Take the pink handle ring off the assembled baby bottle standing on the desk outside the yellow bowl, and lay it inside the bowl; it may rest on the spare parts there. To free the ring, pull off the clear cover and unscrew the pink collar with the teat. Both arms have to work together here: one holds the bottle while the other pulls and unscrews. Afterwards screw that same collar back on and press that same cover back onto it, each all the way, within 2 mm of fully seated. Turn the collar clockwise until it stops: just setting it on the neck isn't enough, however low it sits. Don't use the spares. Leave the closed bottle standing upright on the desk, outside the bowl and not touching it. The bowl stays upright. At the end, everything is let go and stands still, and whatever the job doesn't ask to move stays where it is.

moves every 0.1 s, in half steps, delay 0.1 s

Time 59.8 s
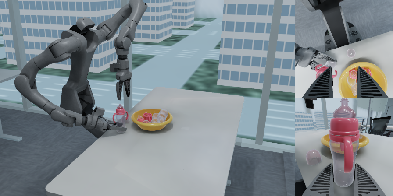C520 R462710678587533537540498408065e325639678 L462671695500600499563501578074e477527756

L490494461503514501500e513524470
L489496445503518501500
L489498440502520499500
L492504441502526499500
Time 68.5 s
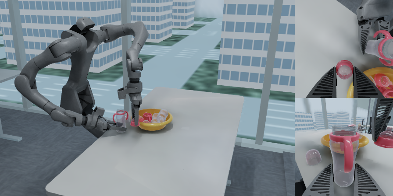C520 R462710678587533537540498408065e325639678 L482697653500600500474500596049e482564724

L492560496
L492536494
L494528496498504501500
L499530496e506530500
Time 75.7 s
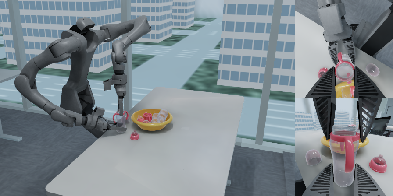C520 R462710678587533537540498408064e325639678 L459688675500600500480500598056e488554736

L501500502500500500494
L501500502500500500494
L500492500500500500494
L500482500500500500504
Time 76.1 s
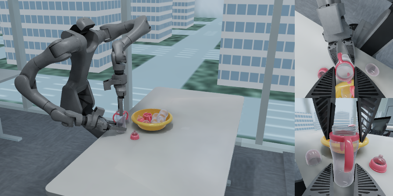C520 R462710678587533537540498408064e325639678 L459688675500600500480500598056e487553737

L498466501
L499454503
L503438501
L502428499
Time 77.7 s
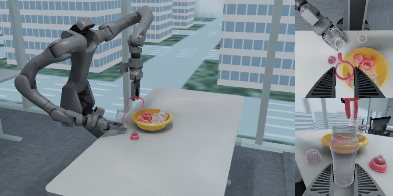C520 R462710678587533537540498408064e325639678 L483667679498600492534509594056e491541761

L556516508494524502500e512518511
L546532505496524501500e513522502
L546544503494528500500
L534546505494524502500
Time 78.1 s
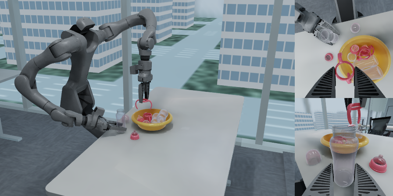C520 R462710678587533537540498408064e325639678 L495672680496599488552512585056e494547763

L517552505496524501500
L507558502496524501500
L499554503497520503500
L499540503497516503500
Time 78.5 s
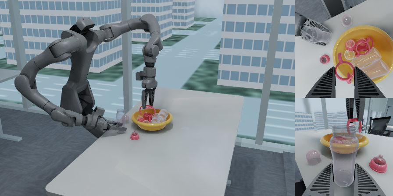C520 R462710678587533537540498408064e325639678 L500684680494599486567515573056e498555763

L496532501498510501500
L496528499
L497524497e509526501
L497520497498502501500e507524502
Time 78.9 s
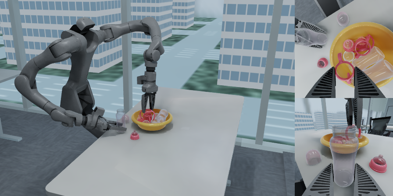C520 R462710678587533537540498408064e325639678 L500689681493599485570515570056e499559762

L500518500
L500514500
L500512500500502500500
L499512498
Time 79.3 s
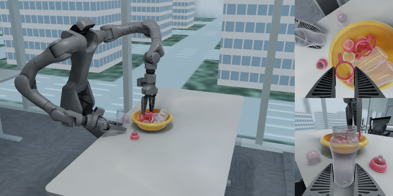C520 R462710678587533537540498408064e325639678 L500692681493599485570516569056e500562762

L499512498
L500510500
L500506500
hold
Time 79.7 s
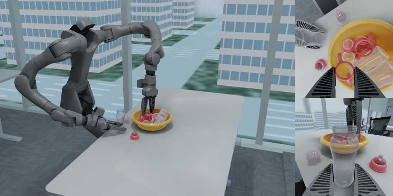C520 R462710678587533537540498408064e325639678 L500694681493599485571516569056e501563762

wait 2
L497504499
L497510499
L500512500
L501508497
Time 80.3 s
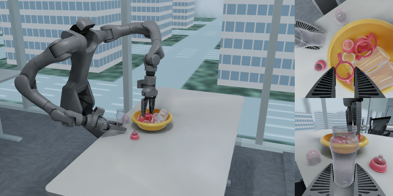C520 R462710678587533537540498408064e325639678 L499695681493599485571516568056e501564761

L501506497
L501508497
L501512497
L501508497
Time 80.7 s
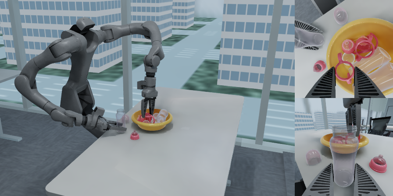C520 R462710678587533537540498408064e325639678 L499697681493599485571516568056e501565761

L501508497
L503510497
L501510497
L501510497
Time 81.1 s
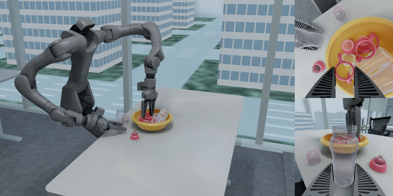C520 R462710678587533537540498408064e325639678 L499699681492599485571516568056e501566761

L501510497
L501508497
L503508497
L500500500
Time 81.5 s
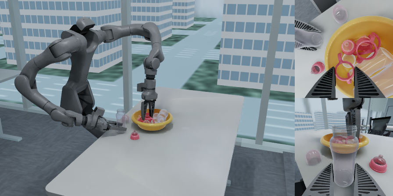C520 R462710678587533537540498408064e325639678 L499700681492599485571516568056e501567760

L500500500
hold
L504500499
L504500499
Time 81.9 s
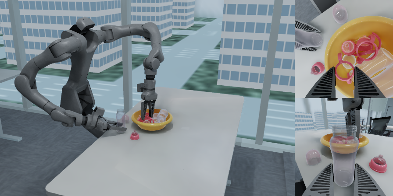C520 R462710678587533537540498408064e325639678 L499700681492599485571516568056e501567760

L504500499500500500516
L502500499500500500516
L498500501500500500510
hold
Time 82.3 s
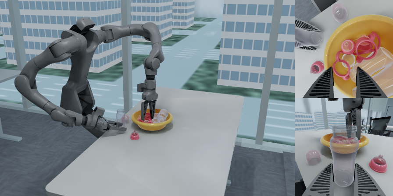C520 R462710678587533537540498408064e325639678 L499700681493599485571516569070e501567760

hold
hold
hold
L503478503500498500500
L505456507502494499500
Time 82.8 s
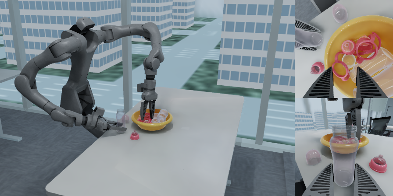C520 R462710678587533537540498408064e325639678 L499699681492599485571516569070e501565761

L508432510504480501500
L510418509504466501500
L508420497506462498500
L502426487506462498500
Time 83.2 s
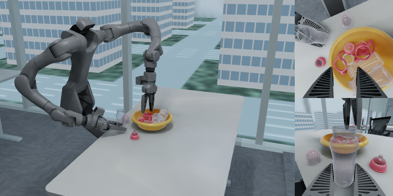C520 R462710678587533537540498408064e325639678 L499685683494599488555513583070e499558763

L485458463506466498505e487476475
L472486444506466498505
L471502459504478501500
L471506459504484501500
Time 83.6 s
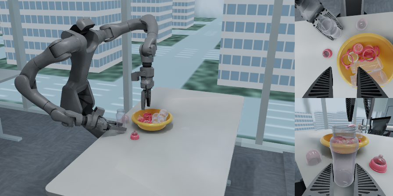C520 R462710678587533537540498408064e325639678 L497680676497599490536510593074e497554759

L464508447506478500500e478494431
L460508440506476500500e471494423
L463510439504476499500
L463512439504476499500
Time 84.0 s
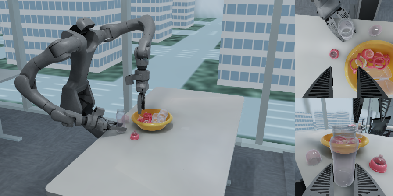C520 R462710678587533537540498408064e325639678 L490681663499600493518507598074e492555745

L460518442506476500500
L464538453507476502500
L471554466505476502500e467528437
L477554476504480501500e471524449
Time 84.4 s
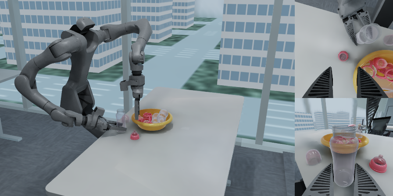C520 R462710678587533537540498408064e325639678 L484689655499600497499503600074e487560733

L486532477502486499500
L486530490503488501505
L492532496503488501505
L493528498501488502500
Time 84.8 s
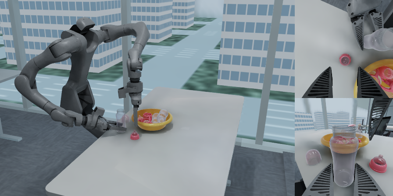C520 R462710678587533537540498408064e325639678 L483695652500600499490501599077e484564726

L493522498501490502500
L496518499503492501500
L495516498501494502500
L494514500501494502500
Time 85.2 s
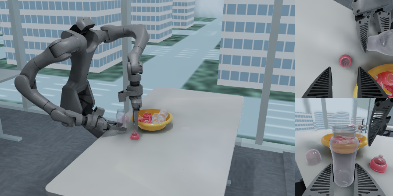C520 R462710678587533537540498408064e325639678 L483699652500600499485501599078e484567725

L494512500501494502500
L495512498500494500500
L495512498500494500500
L496508499
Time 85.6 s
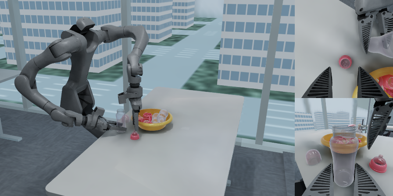C520 R462710678587533537540498408064e325639678 L482701652500600500480500598078e483568724

L496502499
L496500499
hold
L497500499
hold
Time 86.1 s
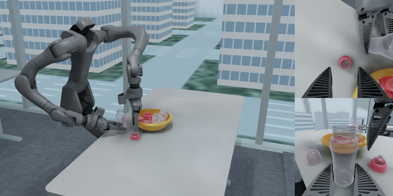C520 R462710678587533537540498408064e325639678 L482702652500600500480500598078e483569724

hold
L497520499
L496542501
L494556502503502501496
L494558502
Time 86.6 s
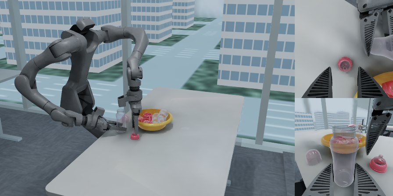C520 R462710678587533537540498408064e325639678 L482708652500600500479500598077e483573722

L492544501500502500495
L496530499
L500514500500500500488e506520504
L502504499500500500488e506512506
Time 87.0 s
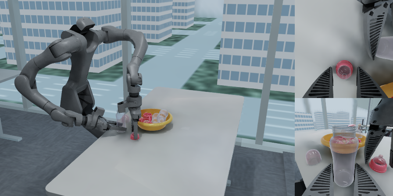C520 R462710678587533537540498408064e325639678 L481715652499600500480500598065e482578721

L501502504500500500488
L503500503500500500488
L504500501500500500488
L504500501499500498488
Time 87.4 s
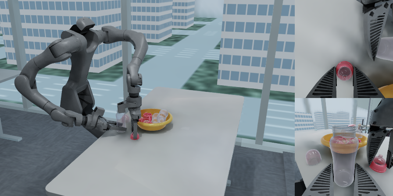C520 R462710678587533537540498408064e325639678 L481715652499600500480500598050e483579722

L503500501499500498494
L500500500500500500494
L500482500500498500494
L500464500500496500504
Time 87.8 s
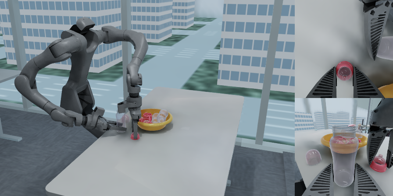C520 R462710678587533537540498408064e325639678 L481715652499600500480500598049e483578722

L503440501502494499500
L503424503502492499500
L504404501500492500500
L505390502500494500500
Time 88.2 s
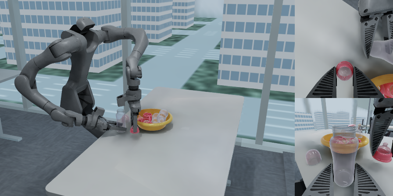C520 R462710678587533537540498408064e325639678 L480699652499600500475500597049e484569725

L504384505499494498500
L501384510499494498500
L477404536501494497500
L452426557501492497500
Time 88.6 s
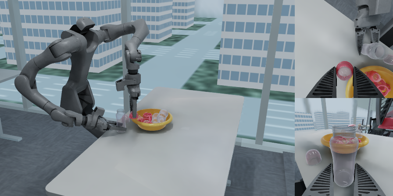C520 R462710678587533537540498408064e325639678 L477677655499600500471500596049e484556731

L449458560500494500500
L458480555499494498500e499460532
L457490551e496468525
L478492529
